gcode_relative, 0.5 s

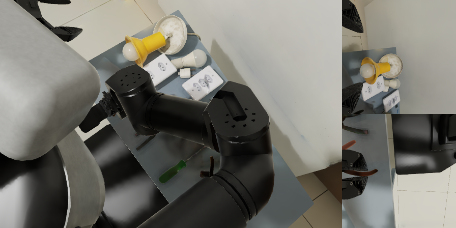R 210 136 58, -7 26 -96, 5 96 26, 9. L 264 352 244, 78 -18 -59, -23 -97 0, 92. Camera 151 -201 971, 18 24 -95, 79 -61 0

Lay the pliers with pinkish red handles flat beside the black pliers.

T1 G91 G1 X-1.7 Y5.2 Z-33.9 A0.1 B-0.6 C1.6 S0.0
